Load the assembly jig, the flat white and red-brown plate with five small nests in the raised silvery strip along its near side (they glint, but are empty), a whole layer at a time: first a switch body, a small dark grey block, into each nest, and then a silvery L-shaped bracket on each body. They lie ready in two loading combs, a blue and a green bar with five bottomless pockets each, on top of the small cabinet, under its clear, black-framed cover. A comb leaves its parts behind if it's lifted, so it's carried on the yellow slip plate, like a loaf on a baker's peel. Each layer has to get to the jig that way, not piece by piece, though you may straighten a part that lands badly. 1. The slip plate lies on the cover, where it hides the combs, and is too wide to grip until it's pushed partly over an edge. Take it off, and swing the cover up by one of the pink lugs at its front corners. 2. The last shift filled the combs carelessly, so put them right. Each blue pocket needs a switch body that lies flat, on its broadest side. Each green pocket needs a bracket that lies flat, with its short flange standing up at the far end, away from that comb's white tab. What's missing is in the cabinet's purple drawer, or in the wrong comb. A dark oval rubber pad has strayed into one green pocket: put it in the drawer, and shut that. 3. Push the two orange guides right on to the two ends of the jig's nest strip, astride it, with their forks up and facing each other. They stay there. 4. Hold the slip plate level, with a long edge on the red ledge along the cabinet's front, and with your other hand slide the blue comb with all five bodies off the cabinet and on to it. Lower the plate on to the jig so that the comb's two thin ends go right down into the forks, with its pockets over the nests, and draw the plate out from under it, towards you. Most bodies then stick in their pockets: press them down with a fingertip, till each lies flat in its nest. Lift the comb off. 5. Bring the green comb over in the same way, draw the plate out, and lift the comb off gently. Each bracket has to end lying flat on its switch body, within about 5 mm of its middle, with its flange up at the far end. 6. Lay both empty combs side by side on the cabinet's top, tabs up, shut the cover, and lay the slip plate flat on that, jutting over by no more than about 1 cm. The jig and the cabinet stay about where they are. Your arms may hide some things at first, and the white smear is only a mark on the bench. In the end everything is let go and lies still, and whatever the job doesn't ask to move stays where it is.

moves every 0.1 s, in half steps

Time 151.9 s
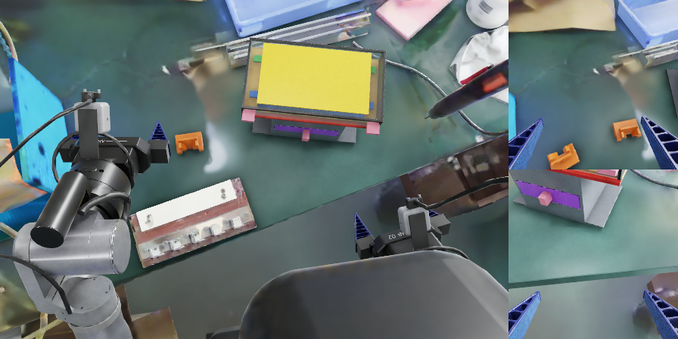C576 R560708285477561576596500528103e593642173 L444678318501558581600500499103e449673210

R496500501e501502502
R484500507499500506500e506510512
R464498514495498513500e513522524
R448496521494498519500e518532537
R433492525491496522500e522540548
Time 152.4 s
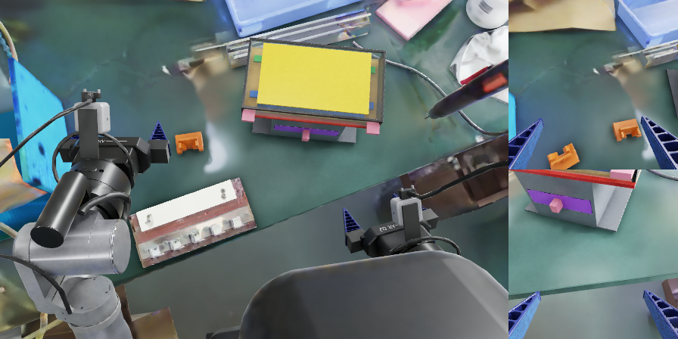C576 R553708288471561573595511528103e596647178 L444678318501558581600500499103e449673210

R420490525488494526500e525544561
R412484525486492525500e526548574
R409482520482492523500e527548586
R408478518480490522500e526546600
R411476510479488518500e524540610
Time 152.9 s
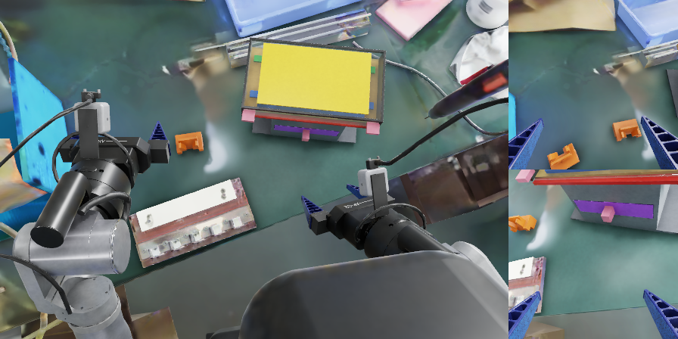C576 R531705292454565560589536529103e602658200 L444678318501558581600500499103e449673210

R422476507479490512500e519532620
R434476501478490505500e516522627
R451476501478492497500e512512634
R470476503482496490500e507498637
R488474507485498484500e502486634
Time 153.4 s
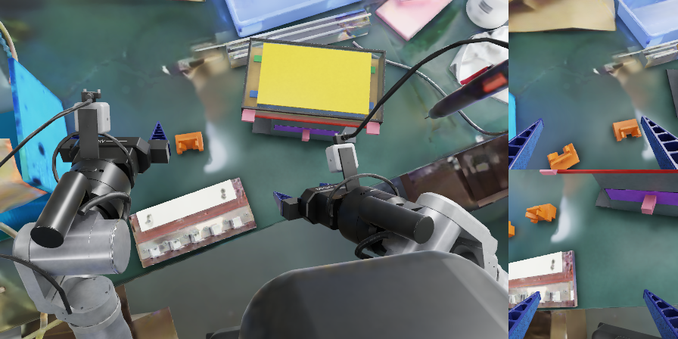C576 R519700292453577544588541523103e605661232 L444678318501558581600500499103e449673210

R505474513488502479500e499474629
R521470523493508476500e494462624
R536466531498512473500e494452614
R547460538504516472500e491446603
R554454543508518473500e491440590
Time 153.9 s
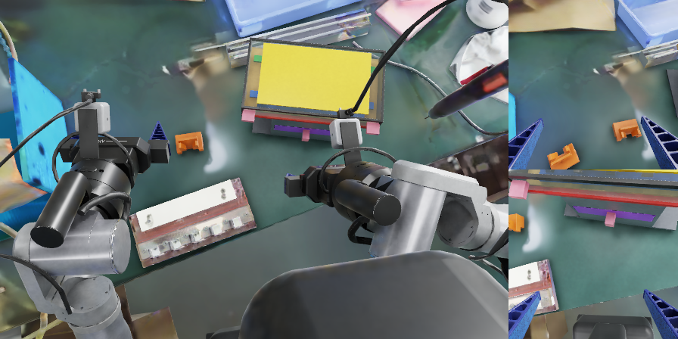C576 R528692299477587544597521510103e603650261 L444678318501558581600500499103e449673210

R556450544510520474500e490438580
R556446544514520476500e489440567
R552446541515520481500e492444554
R547448536514518483500e492450543
R540454532514514485500e488472526
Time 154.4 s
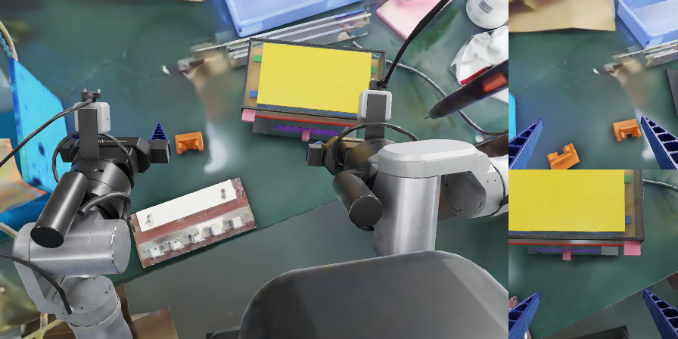C576 R541680309501583555600503493103e602631278 L444678318501558581600500499103e449673210

R530464523511510490500e483512504
R518480512508506494500e482548488
R507492506e482570479
Re484584474
Re484588470
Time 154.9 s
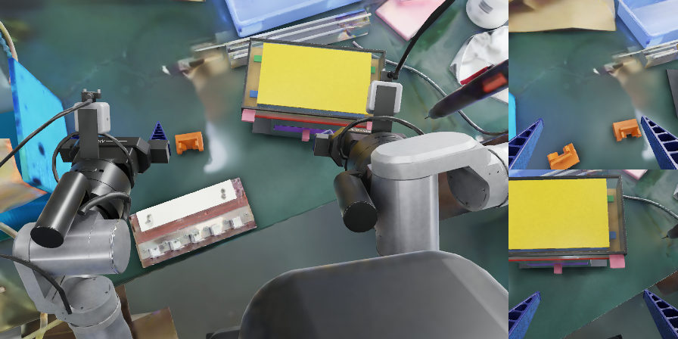C576 R544676311507581559599500489103e602622282 L444678318501558581600500499103e449673210

Re484588470
Re484588470
R502508527495500503492
R506516555492500506492
R512520573492502506495
R508514545e515468499
R508514545495504503492e508468502
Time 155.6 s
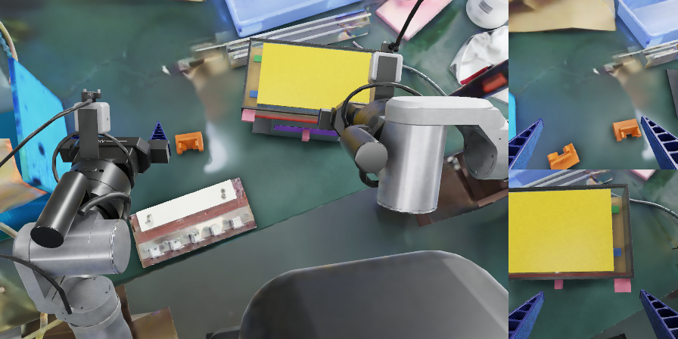C576 R545680323503584554599503490095e607618280 L444678318501558581600500499103e449673210

R507516559495500505492
R510520572494502507495
R508514545495502503500
R508514543495502503491
R501516549495500505491
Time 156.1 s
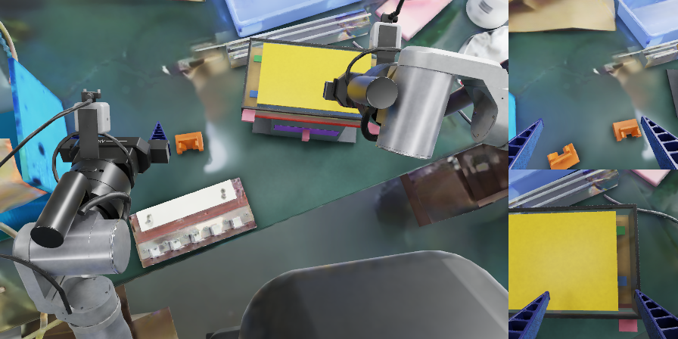C576 R546684334500586550599506491085e607616280 L444678318501558581600500499103e449673210

R506514555495502505495
R502512544495502505500
R503506531
R499512514
R497518503
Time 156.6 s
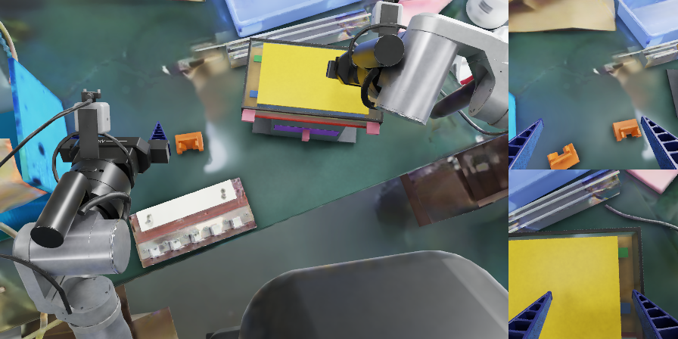C576 R547687344498588548599508489081e605617281 L444678318501558581600500499103e449673210

R498522500
R500520498
R500516498
R500514498
R500514500
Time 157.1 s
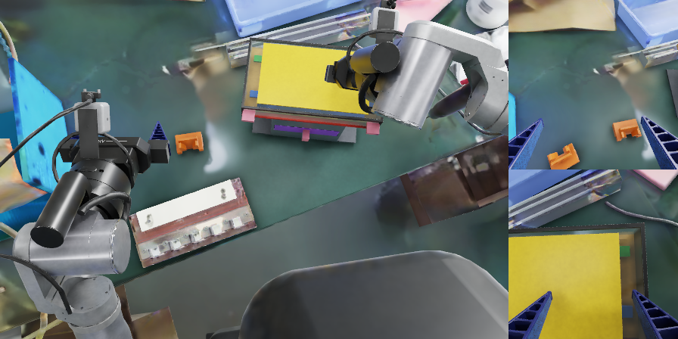C576 R547690344498588548599508489081e605619281 L444678318501558581600500499103e449673210

R500514500
R500514498
R499510498
R498506500
hold
